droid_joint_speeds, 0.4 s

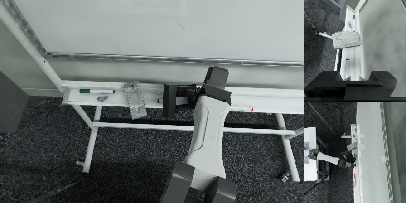R joints -21 144 122 -46 -44 -112, 575 -125 87, 50 56 -66, 81 -3 58, 27. Camera 240 -28 695, 45 -1 -89, 0 -100 1

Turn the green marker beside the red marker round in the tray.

[0.00, -0.02, -0.05, 0.05, 0.00, 0.02, 0.63]
